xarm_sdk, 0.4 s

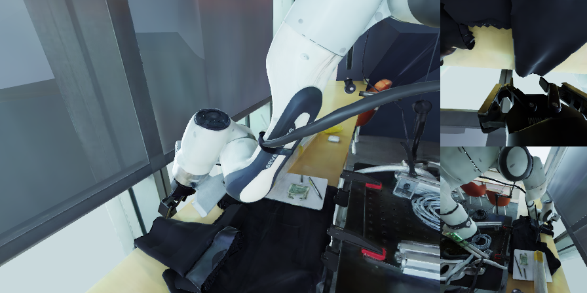R 751 257 107, 53 0 -85, -8 100 -5, 70. Camera 318 568 515, 56 -72 -41, -81 -58 -9
arm.set_servo_cartesian([751.0, 256.8, 107.0, -176.9, 31.8, -173.7])
arm.set_gripper_position(672)

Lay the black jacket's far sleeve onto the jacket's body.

arm.set_servo_cartesian([760.9, 258.1, 93.6, -177.6, 31.2, -173.2])
